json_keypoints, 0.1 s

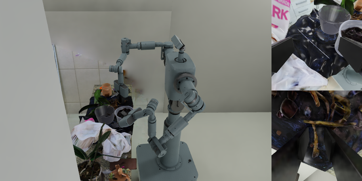R 447 -42 12, 0 1 -100, 53 -84 -1, 29. L 485 351 146, 58 -50 -64, -65 -76 1, 88. Camera 499 1558 1219, -9 -82 -56, -99 11 0
{"right": {"points": [446.4, -43.4, 132.0, 433.8, -21.5, 12.2, 460.1, -63.0, 11.9]}, "left": {"points": [415.4, 410.4, 223.0, 450.2, 309.4, 146.2, 520.2, 391.6, 145.6]}}

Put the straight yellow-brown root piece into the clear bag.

{"right": {"points": [446.5, -42.4, 130.3, 441.6, -33.8, 10.3, 452.3, -50.7, 10.3]}, "left": {"points": [415.4, 410.5, 223.0, 450.2, 309.5, 146.2, 520.1, 391.6, 145.6]}}
